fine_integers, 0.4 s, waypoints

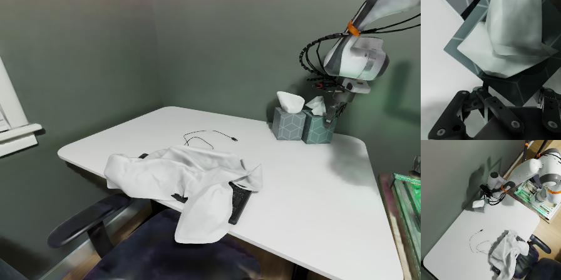R 292 -463 95, 16 -5 -99, -29 -96 0, 66. Camera 299 539 429, 48 -76 -44, -85 -53 -1
29167,-46308,9461,30724,-4497,2571,6634

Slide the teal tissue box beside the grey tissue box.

26062,-45335,17644,30944,-4572,1515,7839
